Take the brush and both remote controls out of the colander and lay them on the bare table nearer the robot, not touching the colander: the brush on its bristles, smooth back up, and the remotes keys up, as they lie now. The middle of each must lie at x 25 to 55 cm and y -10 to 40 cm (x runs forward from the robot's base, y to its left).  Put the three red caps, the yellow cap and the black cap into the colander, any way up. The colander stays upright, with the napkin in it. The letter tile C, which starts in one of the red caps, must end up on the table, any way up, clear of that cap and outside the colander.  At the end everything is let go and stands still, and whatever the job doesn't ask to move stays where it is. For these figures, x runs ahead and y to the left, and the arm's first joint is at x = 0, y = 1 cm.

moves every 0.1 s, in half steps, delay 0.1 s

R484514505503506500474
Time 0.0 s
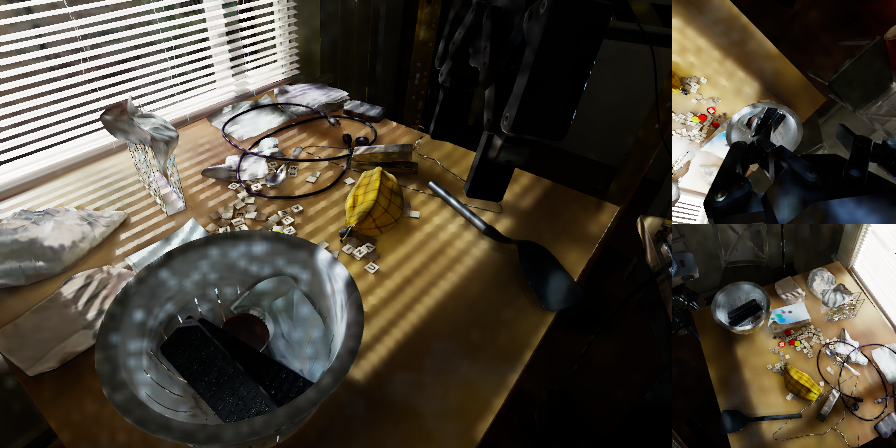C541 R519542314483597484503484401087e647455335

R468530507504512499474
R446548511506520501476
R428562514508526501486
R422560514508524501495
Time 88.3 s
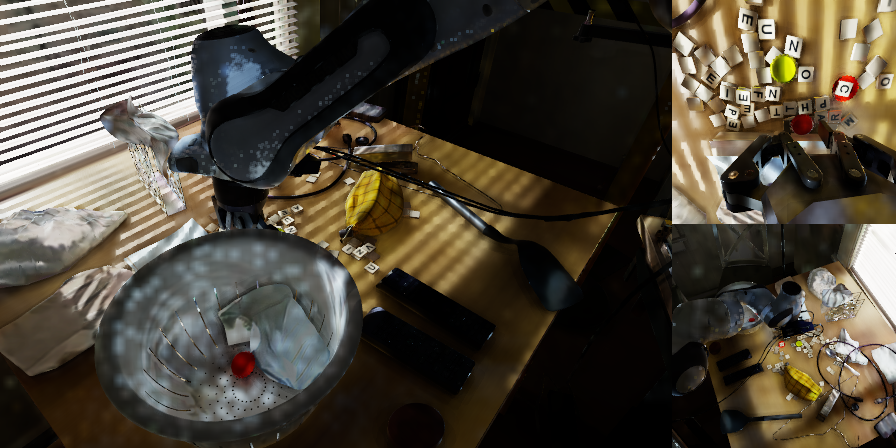C541 R465629382496600496569499428045e569511350

R498512507506504495500
R496512508506504495500
R496508508506504495500
R497504510506504495500
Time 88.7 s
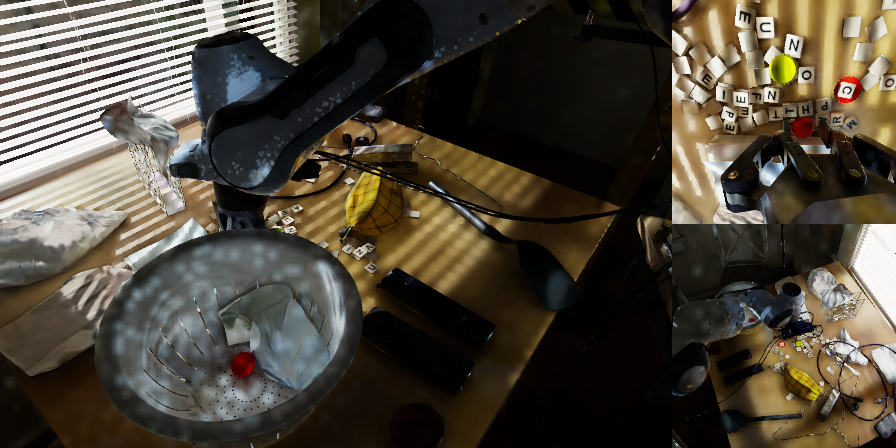C541 R465631382497600496569499428045e569512350

R499504508506504495500
R500504507506504495500
R500504507506504495500
R502504506505504496500
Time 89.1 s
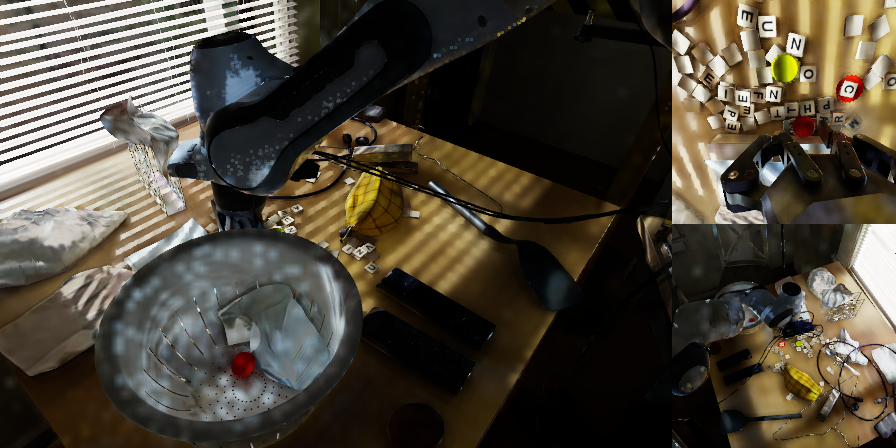C541 R464631382497600497569500428045e568513350

R504504505
R502504503
R504504502
R504504502
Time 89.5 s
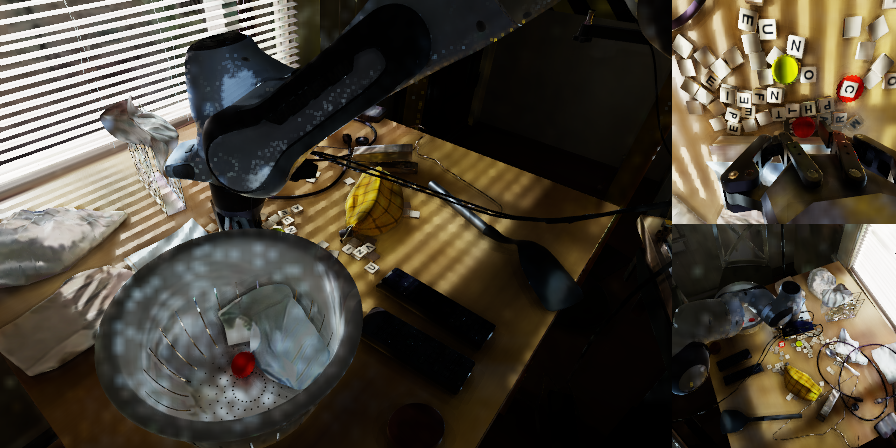C541 R464631383498600498568500427045e568514350

R504504502
R504504502
R503504500
R503504500
R503504500
R503504500
R501502502
R500500503
R500500503500500500460
R500500503500500500460
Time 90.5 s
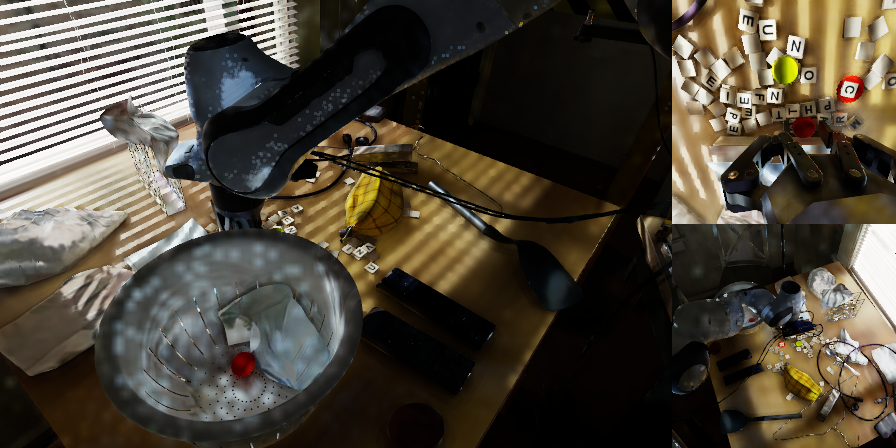C541 R464631383498600498568500427044e568514350

R500500503500500500460
R502502499499500498466
R502502499499500498466
R502502499499500498466
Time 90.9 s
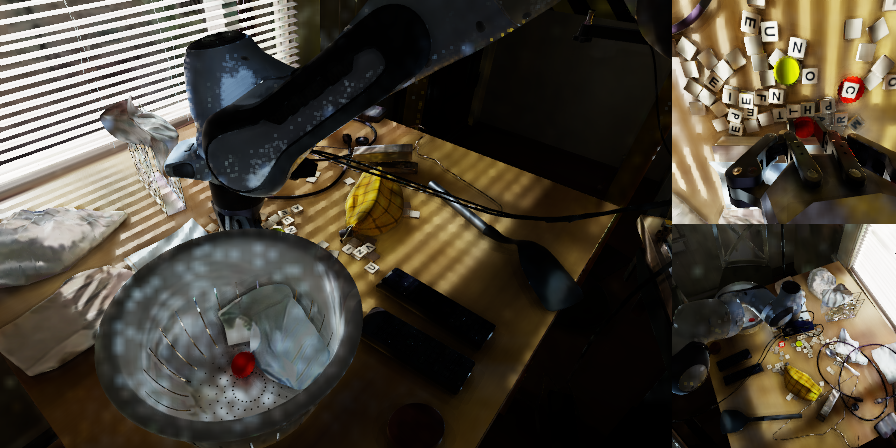C541 R464631383498600499568501427033e568514350

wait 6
R503486500
R503472500
R504452502
R504432502
R502434499
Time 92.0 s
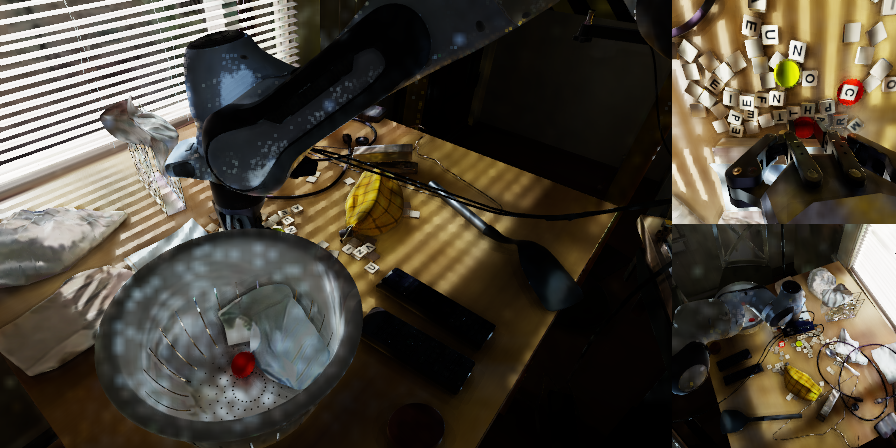C541 R465630384499600499568500427033e568513350

R498438494
R500448490
R500456490
R502462489
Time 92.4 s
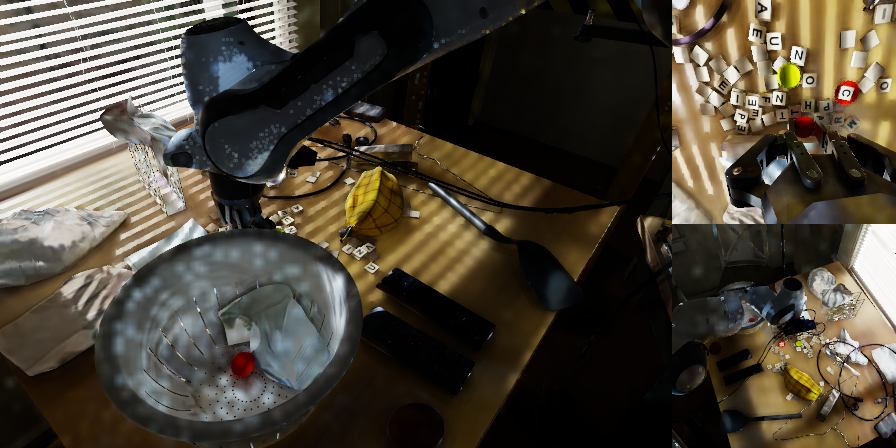C541 R465627385499600499568500427033e569512350

R502462489
R503464490
R504474489
R506486491
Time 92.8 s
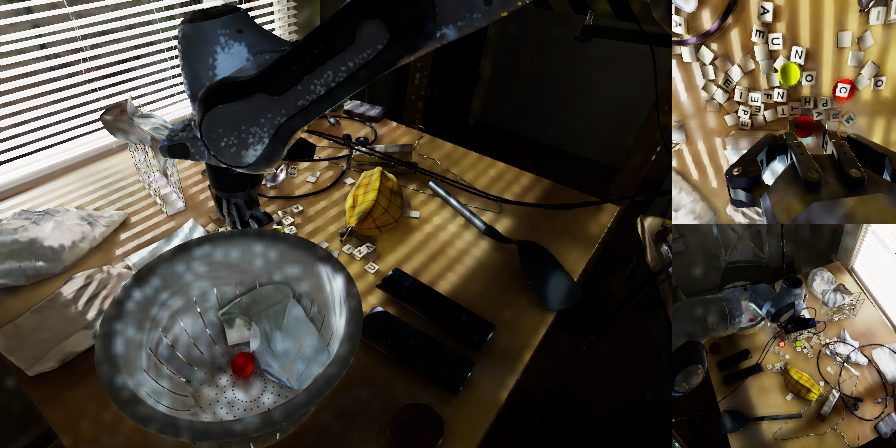C541 R464623385499600499568500427033e569510350

R505498494
R504506495
R500508500
R497506502
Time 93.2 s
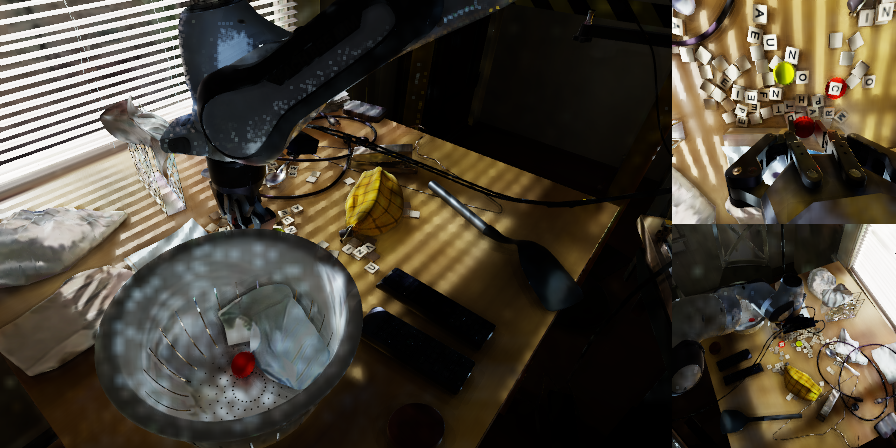C541 R465622383499600498568499427033e570508349

R494502505
R492502503
R492502503
R492502503
R492502503
R492502503
R495502504
